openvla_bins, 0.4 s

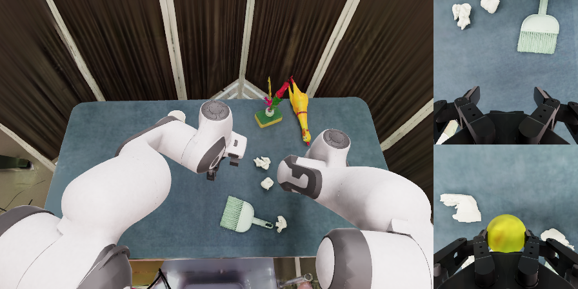R 310 140 1016, 0 48 88, -12 87 -47, 48. L -2 71 961, 0 47 88, -25 86 -46, 85. Camera 1074, 0 -47 -88

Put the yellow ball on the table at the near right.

164 152 115 128 131 131 25 167 121 154 128 132 137 255
